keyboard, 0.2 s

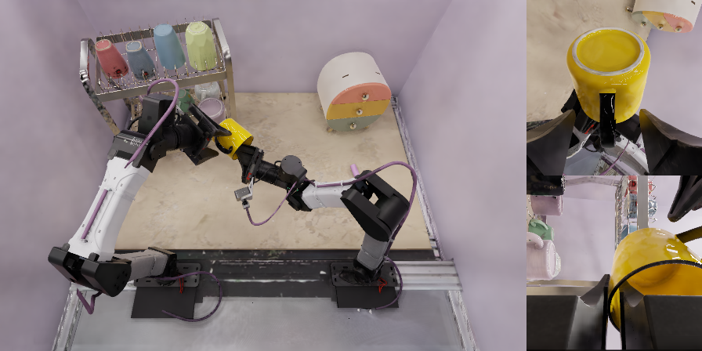R -80 708 486, -94 -12 33, 4 -98 -22, 8. L -114 631 454, 51 63 59, 53 -77 35, 68. Camera 954, 1 87 49, 100 -1 0

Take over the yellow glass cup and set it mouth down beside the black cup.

R> x8 L> x1
